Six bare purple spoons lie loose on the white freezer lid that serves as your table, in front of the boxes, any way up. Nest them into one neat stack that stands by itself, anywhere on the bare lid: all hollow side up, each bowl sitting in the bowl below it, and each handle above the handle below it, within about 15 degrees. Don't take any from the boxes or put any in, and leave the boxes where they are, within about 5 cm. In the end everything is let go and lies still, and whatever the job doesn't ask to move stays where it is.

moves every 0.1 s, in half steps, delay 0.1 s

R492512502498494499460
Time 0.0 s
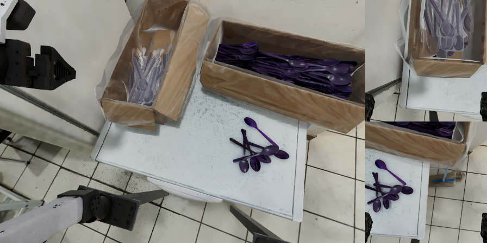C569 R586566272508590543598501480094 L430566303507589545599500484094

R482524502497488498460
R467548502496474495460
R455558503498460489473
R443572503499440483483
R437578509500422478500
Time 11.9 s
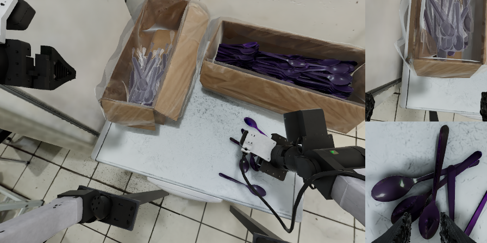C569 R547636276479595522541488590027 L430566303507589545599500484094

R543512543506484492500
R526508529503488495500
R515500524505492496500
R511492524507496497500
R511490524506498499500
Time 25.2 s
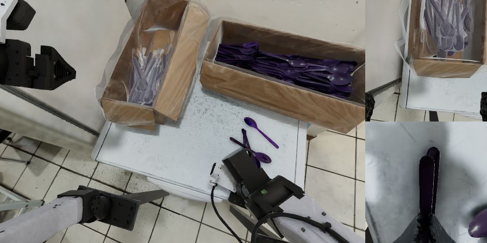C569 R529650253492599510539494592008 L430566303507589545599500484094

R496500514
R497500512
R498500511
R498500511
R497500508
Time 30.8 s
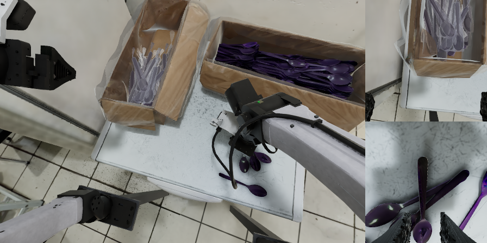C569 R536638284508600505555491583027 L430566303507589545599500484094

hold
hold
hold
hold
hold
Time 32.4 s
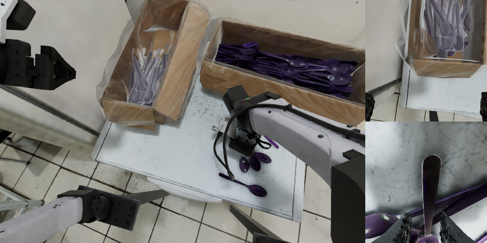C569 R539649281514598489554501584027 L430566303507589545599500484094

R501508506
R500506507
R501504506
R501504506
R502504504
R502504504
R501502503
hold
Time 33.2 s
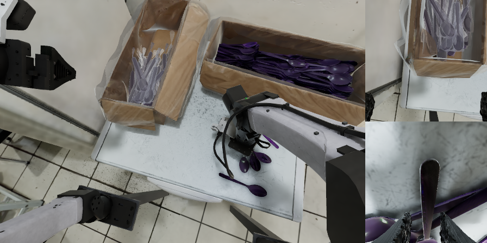C569 R539650282514598489555501584027 L430566303507589545599500484094

hold
hold
hold
hold
R502502497
R502502497499502502473
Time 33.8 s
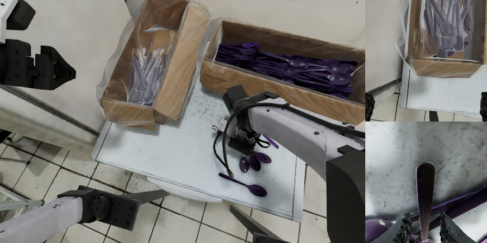C569 R539650282514598490555501584027 L430566303507589545599500484094

R502502497499502502473
R501502496499500502491
R499502494499500502494
R498502496499500502494
R498502496499500502494
R498492496502500501494
R498482496503500502494
R497460493
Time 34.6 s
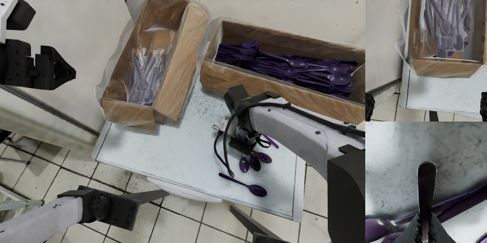C569 R539650283514598490555501583008 L430566303507589545599500484094

R496436492504498501494
R493408471512496489494
R494388448517496478494
R489414418522494471494
R491452401523494465494
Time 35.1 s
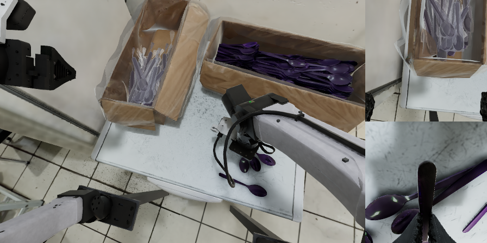C569 R538640278518598496554493584008 L430566303507589545599500484094

R499488415520500470494
R498502446520502477494
R497492491520506487494
R494482513521504494494
R493478522517504499494
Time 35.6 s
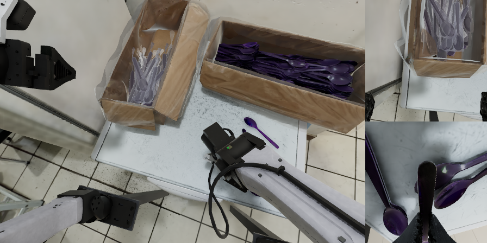C569 R537641262533594502549481585008 L430566303507589545599500484094

R493478517514502500494
R495478516514500500494
R493478514512498501494
R494480513512498501494
R494488508507498500494
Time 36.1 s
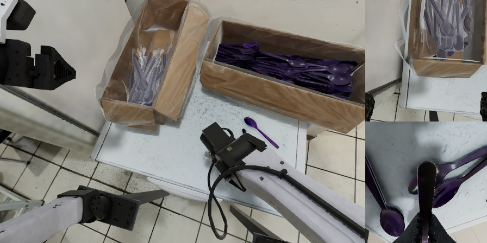C569 R536639264533594506550477584008 L430566303507589545599500484094

R496492507
R497496505
R498498503
R498498503
R498498503
R498498503
R496498502
hold
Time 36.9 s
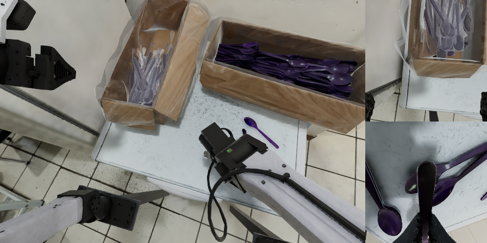C569 R536638264533594508550475583008 L430566303507589545599500484094

hold
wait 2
R488502485499494502494
R478506468498488503494
R468518450493482500494
R468532436488478497494
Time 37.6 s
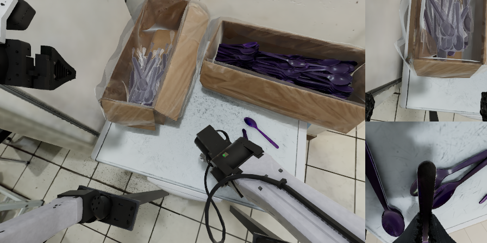C569 R532637262532594512544475586008 L430566303507589545599500484094

R481548442481486492494
R492558451478494490494
R504558464478502490494
R507550471481504492494
R504536479484504495494
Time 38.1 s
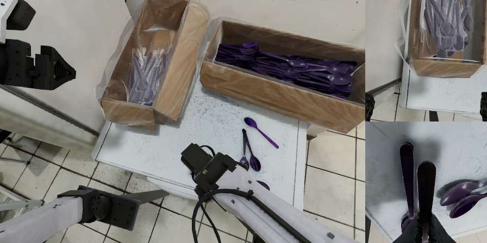C569 R528643257536593509536478591008 L430566303507589545599500484094

R503532481486504496494
R503532481486504496494
R501530484486502496494
R501528484488502497494
R501526484488502497494
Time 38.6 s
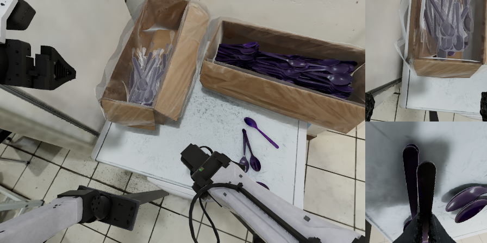C569 R529646256538592506536479591008 L430566303507589545599500484094

R502522482487502498494
R502520482488502499494
R502520482488502499494
R502520482488502499494
R504516483489502498494
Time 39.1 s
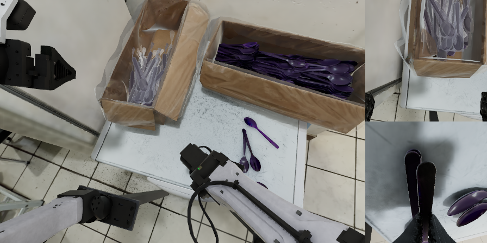C569 R529647256538592504536481591008 L430566303507589545599500484094

R502510489494502498494
R502504494
R502502497
hold
hold
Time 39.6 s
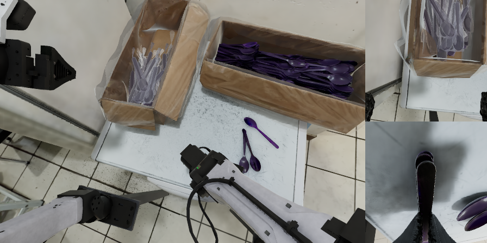C569 R529649254539592501537484592008 L430566303507589545599500484094

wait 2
R504504498
R504506498
R504506498
R504506498
R504504498
R504504498
R505504496
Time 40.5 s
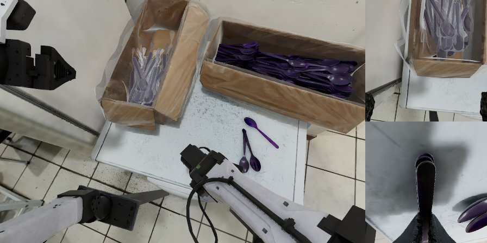C569 R528649254539592501537483591008 L430566303507589545599500484094

R505502496
R505502496
R505502496
hold
hold
hold
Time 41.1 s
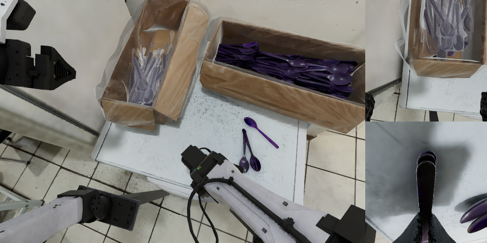C569 R529650254539592501537484592008 L430566303507589545599500484094

hold
R500500500500500500521
R500498500500500500521
R500498500500500500515
hold
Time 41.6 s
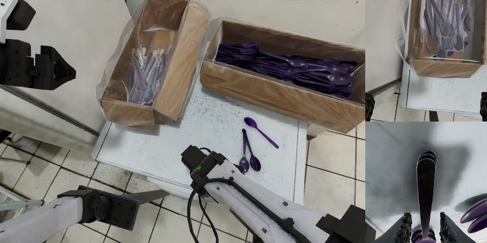C569 R529650254539592501537484592027 L430566303507589545599500484094

hold
hold
R500496500 L521510494502498497460
R500494500 L540518490503498495460
R500488500 L569532483508494488460
R500482500 L584532481515486484467
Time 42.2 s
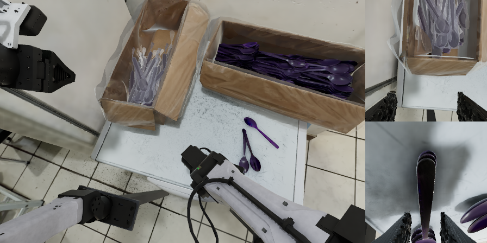C569 R529650254539592501537484592027 L434569302510590542598498482050

R500472500 L601534481522478474478
R500462500 L610536486525472466494
R508450513499506509500 L615538492525466454500
R514440526498512521500 L618536499525462444500
R530440546500522540500 L621532501521460435500
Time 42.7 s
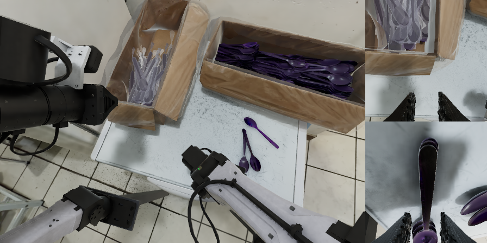C569 R531646254537593499539485591027 L460583291523585547597483484023

R542446559501528553500 L628526503520460427500
R551460565507530569500 L632520503514462418500
R548474565515526579500 L636518504508464412500
R542484574535520585500 L639514503498468405500
R532482589554514586500 L644508500493472402500
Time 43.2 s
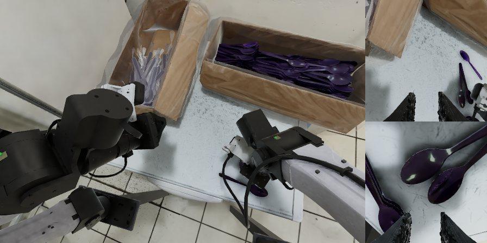C569 R544640264506600496566499575027 L482597285543574552588452496023

R528482603573506577500 L650506498483478402500
R530476618587504567500 L656508493476484402500
R531474624591498551500 L656506488470490404500
R533468627592496535500 L659500481465496405500
R525468618580492520500 L657492477464500409500
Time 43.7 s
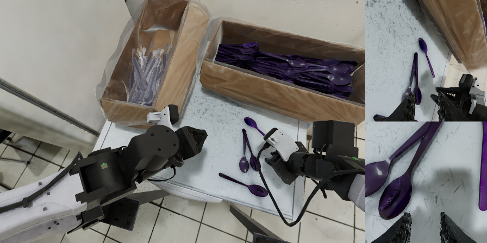C569 R556643275468589533578505563027 L510613280568557545556419518023

R521476598566490513500 L655484473464504414500
R512474573549490506500 L637478473469506424500
R507470555538492504500 L622470475474506435500
R503468543529492503500 L604452485483504443500
R502472533523492501500 L590440490488504449500
